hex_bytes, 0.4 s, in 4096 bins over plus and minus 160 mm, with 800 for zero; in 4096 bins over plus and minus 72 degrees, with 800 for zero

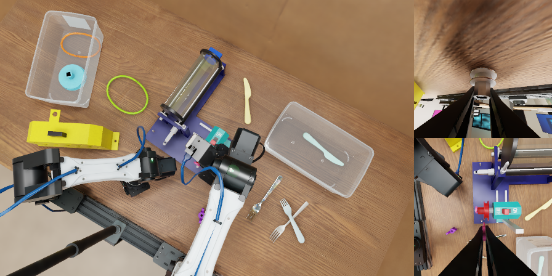R 5 759 55, -29 94 20, 58 0 82, 5. L -262 921 -12, -43 86 -26, 50 -1 -87, 24. Camera 959, 0 99 16, 100 0 0

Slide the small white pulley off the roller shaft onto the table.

800800800800800800FFF8028028007FA8007FF83D
